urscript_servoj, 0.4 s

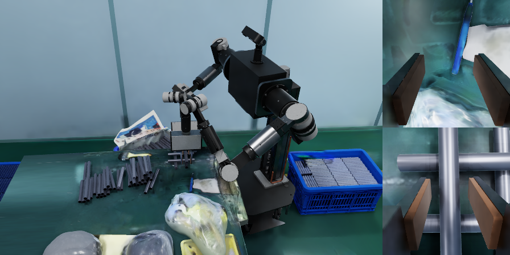R joints 163 -117 -124 -53 40 97 -19, 462 152 561, 12 44 -89, 97 -26 0, 27. L joints -147 -86 129 -102 -54 137 39, 516 320 646, 0 0 -100, -97 25 0, 36. Camera 905 1476 1674, -28 -78 -56, -94 34 0
servoj([2.8385, -2.0354, -2.1614, -0.9279, 0.7000, 1.6909, -0.3397]) # right
rq_move(162) # right
servoj([-2.5672, -1.5024, 2.2484, -1.7751, -0.9391, 2.3874, 0.6809]) # left
rq_move(130) # left

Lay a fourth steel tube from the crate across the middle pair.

servoj([2.8480, -2.0274, -2.1498, -0.9577, 0.7067, 1.7236, -0.3295]) # right
rq_move(167) # right
rq_move(126) # left
